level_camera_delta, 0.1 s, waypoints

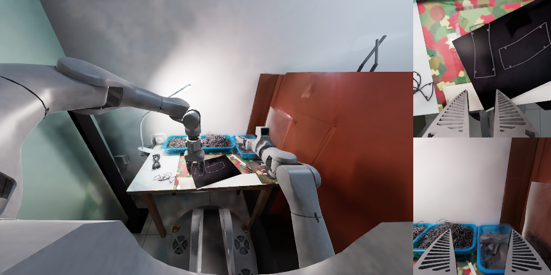R 247 346 613, -1 23 97, 100 0 1, 119. L -62 514 480, 0 100 1, 100 0 -7, 58. Base. Camera 573, 0 50 87, 100 0 0

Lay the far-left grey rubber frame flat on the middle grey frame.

R500499501499500500500 L499500500500500500499 B515499500
